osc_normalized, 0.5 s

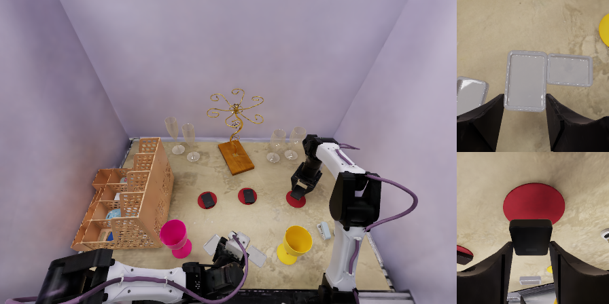R 393 -307 69, -2 -1 -100, -64 -77 2, 43. L 144 -18 63, 72 -45 -53, -53 -85 -1, 49. Camera -54 9 814, 67 -1 -74, -1 -100 0

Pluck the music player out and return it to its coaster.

[-0.002, -0.002, -0.022, 0.013, 0.001, 0.002, 0.25, -0.041, -0.039, -0.173, 0.003, -0.010, 0.058, 0.15]
